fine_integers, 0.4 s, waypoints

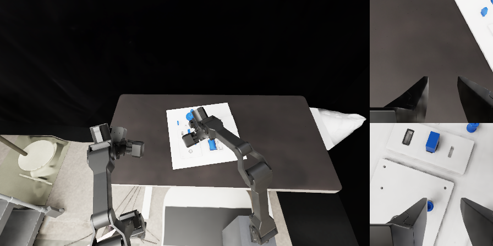R 424 -5 76, 35 21 -91, 49 -87 -1, 30. L 309 301 209, 66 -10 -75, -14 -99 0, 27. Camera -95 24 945, 57 4 -82, 3 -100 -3
42364,-549,7647,-28665,-7406,-6107,3027,30916,30101,20874,28809,-2007,10959,2659

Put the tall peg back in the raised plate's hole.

41215,685,5549,-28361,-7995,-6403,3026,30916,30103,20881,28816,-2005,10944,2654
